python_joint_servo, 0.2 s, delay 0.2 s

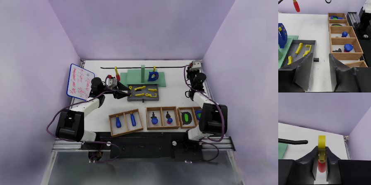R joints -8 87 46 42 -7 -13, 473 -352 230, 100 0 0, 0 -97 23, 12. L joints -11 82 40 43 78 -2, 278 81 226, 2 -100 -1, -100 -2 1, 35. Camera -165 7 950, 52 1 -86, 0 -100 -1
right.servo_j([-0.134, 1.523, 0.799, 0.725, -0.125, -0.235])
right.gripper.move(0.012)
left.servo_j([-0.192, 1.437, 0.700, 0.755, 1.355, -0.030])
left.gripper.move(0.035)

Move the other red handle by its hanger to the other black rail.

right.servo_j([-0.168, 1.307, 0.672, 0.609, -0.257, -0.143])
right.gripper.move(0.000)
left.servo_j([-0.210, 1.433, 0.706, 0.745, 1.335, -0.013])
